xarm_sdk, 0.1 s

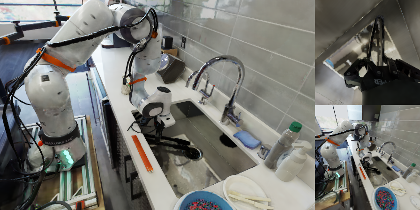R 454 89 28, -2 0 -100, 56 83 -1, 54. Camera 125 -607 806, 33 75 -57, 93 -37 5
arm.set_servo_cartesian([453.6, 88.7, 27.9, -179.4, -0.9, 146.1])
arm.set_gripper_position(518)

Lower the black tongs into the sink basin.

arm.set_servo_cartesian([464.5, 88.3, 28.8, -180.1, -0.1, 144.9])
arm.set_gripper_position(849)
